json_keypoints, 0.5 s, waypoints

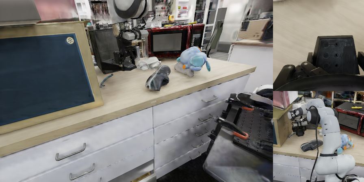R 662 185 103, -5 -3 -100, -6 100 -3, 79. Camera 192 565 283, 65 -58 -48, -70 -71 -9
{"arm": {"points": [667.1, 189.1, 222.4, 664.8, 135.7, 104.0, 658.4, 234.8, 101.1]}}

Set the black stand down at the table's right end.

{"arm": {"points": [679.1, 172.0, 355.3, 664.3, 141.6, 236.4, 659.8, 200.5, 236.6]}}
